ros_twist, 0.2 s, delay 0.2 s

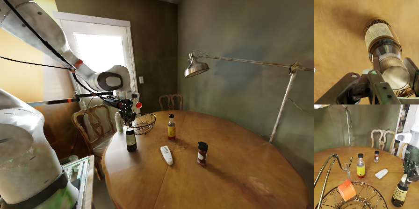R 335 139 202, -2 0 -100, -37 93 1, 34. Camera 221 -398 466, 52 81 -27, 83 -55 -6

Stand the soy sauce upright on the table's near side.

twist: {linear: {x: -0.015, y: -0.008, z: -0.012}, angular: {x: 0.02, y: -0.02, z: 0.00}}
gripper: {position: 0.000}
